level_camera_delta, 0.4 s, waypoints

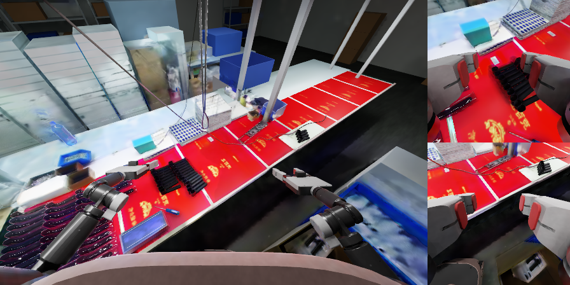R 419 738 463, 1 65 76, 100 1 -2, 105. L -422 753 531, -3 67 74, 100 1 2, 106. Base. Camera 940, 0 73 69, 100 0 0

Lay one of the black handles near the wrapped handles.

R500500500500500500501 L500500500500500500501 B520498479
